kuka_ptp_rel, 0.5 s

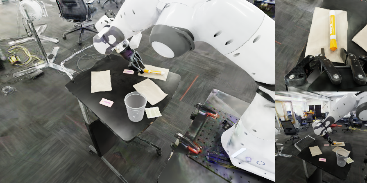R joints 16 63 -35 -74 9 97 -41, 570 -162 17, -57 -27 -78, -43 90 0, 40. Camera 147 475 624, 40 -56 -72, -81 -58 0

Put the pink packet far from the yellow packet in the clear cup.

PTP_REL {A1 -2.31, A2 1.80, A3 1.93, A4 13.12, A5 5.03, A6 -4.77, A7 4.04}
GRIP(51.1)
